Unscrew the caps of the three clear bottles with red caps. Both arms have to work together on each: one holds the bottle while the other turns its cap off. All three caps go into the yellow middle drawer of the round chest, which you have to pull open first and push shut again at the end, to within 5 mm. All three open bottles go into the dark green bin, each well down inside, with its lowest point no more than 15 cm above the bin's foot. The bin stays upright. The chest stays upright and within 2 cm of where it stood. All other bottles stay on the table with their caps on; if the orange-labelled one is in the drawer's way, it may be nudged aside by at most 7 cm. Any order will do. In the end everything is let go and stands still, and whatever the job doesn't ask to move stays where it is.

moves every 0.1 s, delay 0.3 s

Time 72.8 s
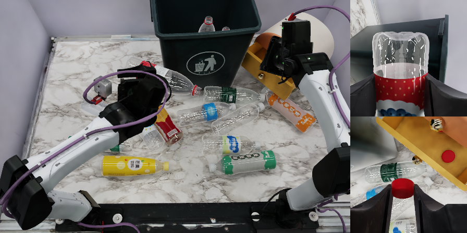C561 R575684400505569573595520474029 L477671384473528592513406532053

R529525511500521498490
R518518512503512498490
R512518512504507498490
R510518512503505498490
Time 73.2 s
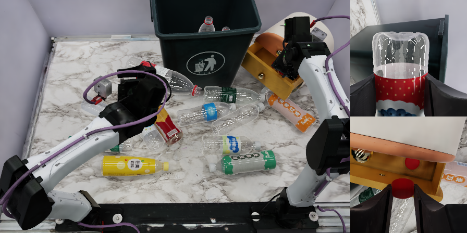C561 R591695403531577556577514437029 L477671384473528592513406532053

R510516512502505497490
R509511511502504497490
R507506508502504497490
R507503506502504498514
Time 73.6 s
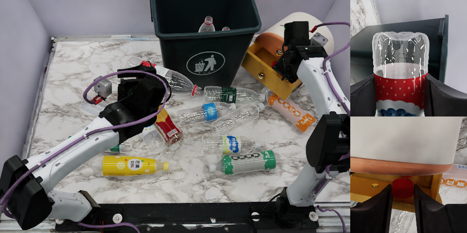C561 R593701404534577555573515434029 L477671384473528592513406532053

R507502504501504498513
R507502504501504498512
R506502504501504498500
R506502504501503498500
